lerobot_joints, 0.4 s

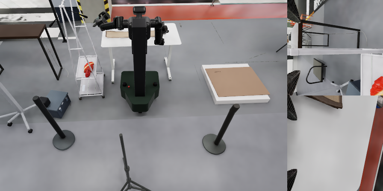R joints -7 -3 -13 -104 31 54 31, 532 -388 22, 72 -10 -69, 6 -98 21, 95. L joints -50 60 -49 -75 -74 11 -97, 468 676 208, -7 80 -60, -100 -8 1, 95. Camera -2101 32 1717, 63 -3 -77, -3 -100 1
{"right_j1.pos": -6.8, "right_j2.pos": -3.2, "right_j3.pos": -13.1, "right_j4.pos": -104.4, "right_j5.pos": 30.6, "right_j6.pos": 54.3, "right_j7.pos": 31.4, "right_grip.pos": 100, "left_j1.pos": -50.2, "left_j2.pos": 60.3, "left_j3.pos": -48.7, "left_j4.pos": -74.7, "left_j5.pos": -74.1, "left_j6.pos": 11.0, "left_j7.pos": -96.7, "left_grip.pos": 100}

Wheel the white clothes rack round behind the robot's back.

{"right_j1.pos": -6.8, "right_j2.pos": -3.2, "right_j3.pos": -13.1, "right_j4.pos": -104.4, "right_j5.pos": 30.6, "right_j6.pos": 54.3, "right_j7.pos": 31.4, "right_grip.pos": 100, "left_j1.pos": -50.1, "left_j2.pos": 64.1, "left_j3.pos": -47.8, "left_j4.pos": -71.9, "left_j5.pos": -71.4, "left_j6.pos": 7.5, "left_j7.pos": -91.4, "left_grip.pos": 76}
